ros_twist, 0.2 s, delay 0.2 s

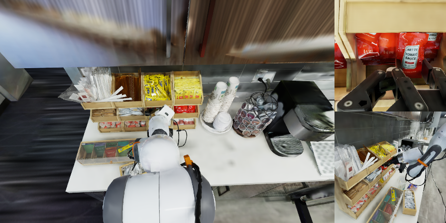R 743 56 225, 86 8 -51, -8 100 3, 33. Camera 160 -2 943, 61 0 -79, 1 -100 1

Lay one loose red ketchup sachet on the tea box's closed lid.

twist: {linear: {x: -0.002, y: 0.000, z: 0.003}, angular: {x: 0.00, y: 0.00, z: 0.00}}
gripper: {position: 0.000}
